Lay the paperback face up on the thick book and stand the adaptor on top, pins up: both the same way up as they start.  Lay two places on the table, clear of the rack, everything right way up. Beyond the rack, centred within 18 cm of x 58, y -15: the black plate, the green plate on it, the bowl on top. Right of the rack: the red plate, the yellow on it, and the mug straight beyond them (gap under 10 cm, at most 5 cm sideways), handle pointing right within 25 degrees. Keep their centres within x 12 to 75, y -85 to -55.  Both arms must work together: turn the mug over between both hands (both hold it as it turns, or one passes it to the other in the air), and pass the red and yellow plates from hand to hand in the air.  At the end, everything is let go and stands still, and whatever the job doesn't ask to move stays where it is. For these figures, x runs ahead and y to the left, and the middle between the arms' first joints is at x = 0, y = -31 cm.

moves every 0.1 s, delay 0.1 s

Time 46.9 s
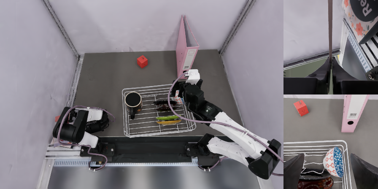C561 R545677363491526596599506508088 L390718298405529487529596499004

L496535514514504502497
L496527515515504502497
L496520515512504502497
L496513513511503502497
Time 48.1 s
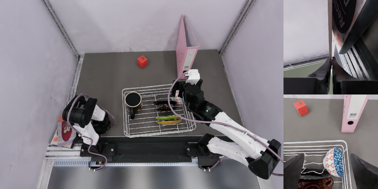C561 R545677363491526596599506508088 L389729300404527493527596506004

L500502504503500500497
L501502503503500500497
L501502502503499500497
L501502502503499500497
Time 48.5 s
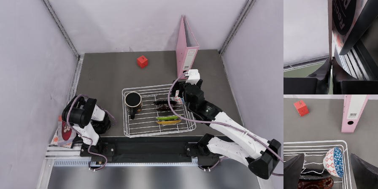C561 R545677363491526596599506508088 L389729301404527494527596506004

L501502502503499500497
L501502502503499500497
L501502502
L501502501
L501501501
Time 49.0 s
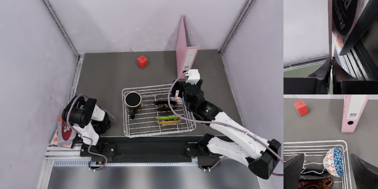C561 R545677363491526596599506508088 L389729301404527494526596507004

hold
hold
hold
hold
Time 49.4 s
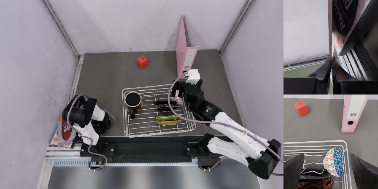C561 R545677363491526596599506508088 L389729301404527494526596508004

hold
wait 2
L500501500500500499523
L500501500500500499523
L500500499499500500521
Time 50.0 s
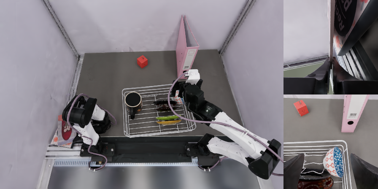C561 R545677363491526596599506508088 L389730302404528494527596511015

L498495495495501501500
L498493494493501502500
L497493494493501502500
L498493494493502502500
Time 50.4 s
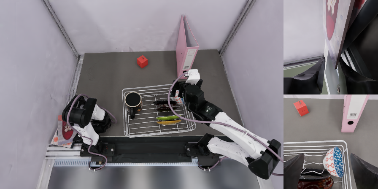C561 R545677363491526596599506508088 L390731303405529494528595515026

L498494495495500497500
L498496495498498492500
L498499496501495485500
L499502497503493479500
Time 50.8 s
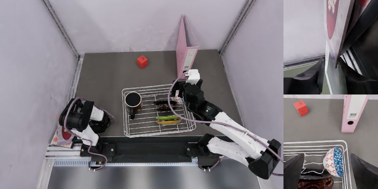C561 R545677363491526596599506508088 L389730302406533493531594515026

L501506498502493475500
L502508499501494473500
L503509501501496472500
L503509505502497471500
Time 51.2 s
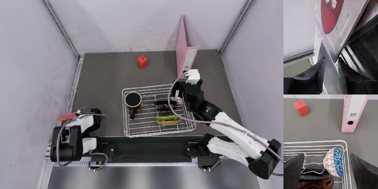C561 R545677363491526596599506508088 L389730299416553485548584527026

L513505513504500478500
L523502520504502485500
L529493524503505491500
L530485521502501495500
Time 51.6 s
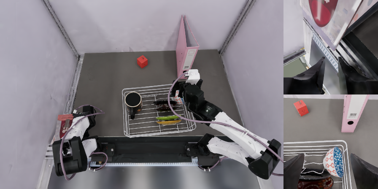C561 R545677363491526596599506508088 L392730301428568485563572528026

L521467521504496497500
L513453524505495498500
L515455538507500494500
L522464550508507489500
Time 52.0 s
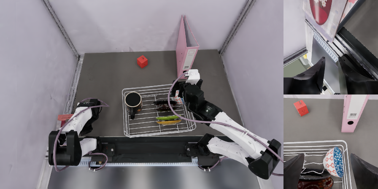C561 R545677363491526596599506508088 L398720309431571488566570529026

L534483562509515484500
L543497570511520480500
L548505577513524478500
L552508584517525477500
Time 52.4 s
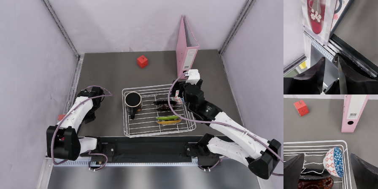C561 R545677363491526596599506508088 L406713325439579501577559524026

L554507591520526476500
L557505595521526476500
L558504598522527476500
L559502601523528476500
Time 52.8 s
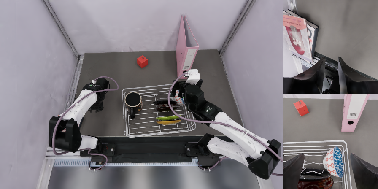C561 R545677363491526596599506508088 L419715345458588521591541510026

L560500602525529476500
L562497603526529476500
L564494604527530476500
L565491605528531476500
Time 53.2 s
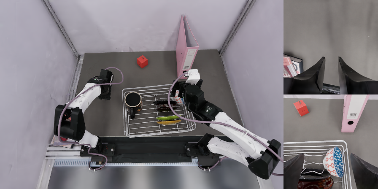C561 R545677363491526596599506508088 L433718367483590540597522493026

L565488605530532476500
L565485605531532475500
L565482605532532475500
L565479604533532475500
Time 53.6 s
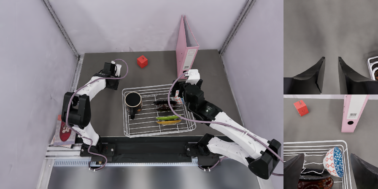C561 R545677363491526596599506508088 L448722390512584554595506471026

L564476603534532474500
L564473600535533474500
L562471595535532474500
L561468590536532475500
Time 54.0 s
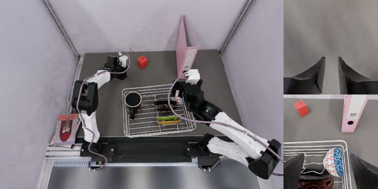C561 R545677363491526596599506508088 L463724415542567561586494449026

L554467577534528478500
L548466565532526480500
L537466547527520485500
L528466535524517488500
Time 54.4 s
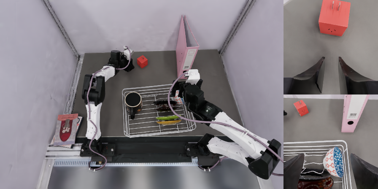C561 R545677363491526596599506508088 L476724435565546561572491431026

L518468522519512491500
L513470516517509493500
L509474512515507495500
L507477511513506496500
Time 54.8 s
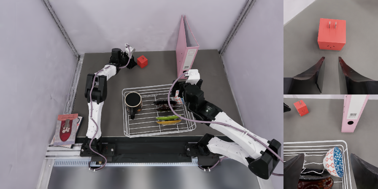C561 R545677363491526596599506508088 L480722439572537559566492425026

L506479511512505496500
L505479511512505496500
L504480510512504497500
L503484508510503498500
